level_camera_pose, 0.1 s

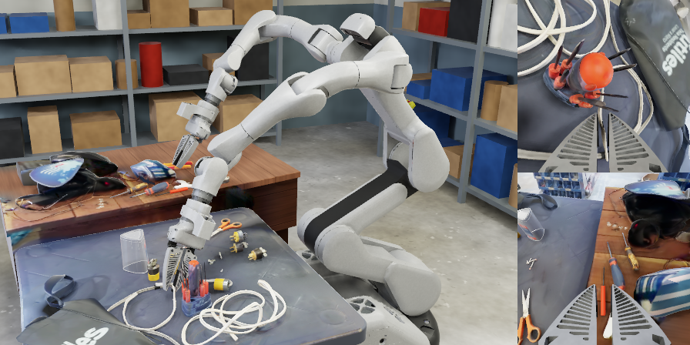R -286 681 1967, -47 82 -32, -55 1 83, 24. L -237 826 1371, -32 83 -45, -79 -50 -35, 16. Camera 864, 0 34 94, 100 0 0
R428670742453582468445501583024 L441706593468583455421450465016

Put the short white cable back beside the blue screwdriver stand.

R428670742453582468444501583025 L441697594468583454421450464017
